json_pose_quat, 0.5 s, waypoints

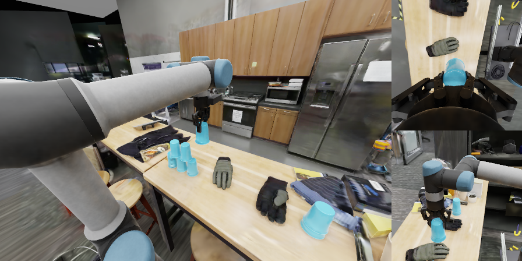R 475 38 338, 0 0 -100, -100 0 0, 51. Camera -33 -244 607, 76 48 -44, 51 -86 -5
{"arm": {"position": [0.475, 0.038, 0.338], "rotation": [0.001, -0.708, 0.706, 0.002], "gripper": 0.051}}

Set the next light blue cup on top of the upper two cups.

{"arm": {"position": [0.481, 0.197, 0.310], "rotation": [0.002, -0.708, 0.706, 0.001], "gripper": 0.012}}
